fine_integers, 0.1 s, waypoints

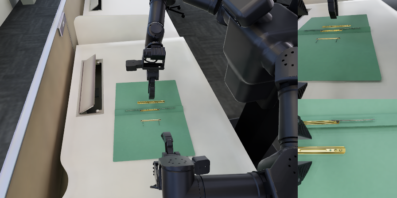R 370 -142 59, 3 0 -100, -10 -99 -1, 40. L 389 212 105, -4 -83 -56, 9 56 -83, 108. Camera 530 667 833, -13 -70 -70, -98 18 0
37048,-14223,5893,-31336,1618,-467,4019,38870,21182,10478,1528,27674,-14684,10780

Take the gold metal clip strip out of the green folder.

37053,-14212,5857,-31330,1541,-487,3836,37647,22738,10355,1333,28166,-14668,10780
